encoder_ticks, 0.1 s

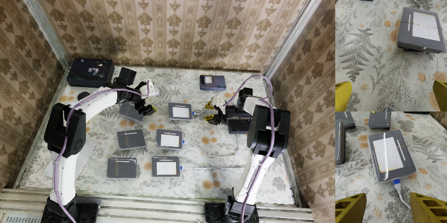R joints -14 122 78 -42 -64 -92, 414 -241 83, 23 87 -44, 97 -20 11, 48. L joints -26 126 97 -25 32 45, 467 10 101, 25 -68 -69, -96 -25 -10, 92. Camera -83 -50 884, 53 -1 -85, 0 -100 1
1890,3431,2941,1571,1323,1004,48,1752,3480,3150,1766,2410,2559,92

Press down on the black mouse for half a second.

1876,3382,2912,1642,1324,1050,89,1791,3428,3169,1651,2337,2588,93
